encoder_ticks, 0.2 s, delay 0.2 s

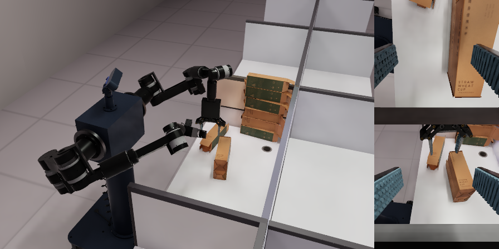R joints 25 69 -61 148 75 -53, 468 45 332, -7 79 -61, 99 10 2, 81. L joints -30 63 -65 71 -114 36, 475 253 193, 0 2 -100, 98 22 0, 83. Torso joints 27. Base. Head 23 42. Camera 994 -1203 1304, -34 75 -56, 91 41 0
2334,2830,1359,3727,2904,1450,81,1707,2770,1313,2860,749,2453,83,27,0,0,2048,2315,2531

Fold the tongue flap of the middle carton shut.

2334,2830,1359,3727,2904,1450,84,1689,2754,1285,2840,741,2435,84,27,0,0,2048,2314,2530
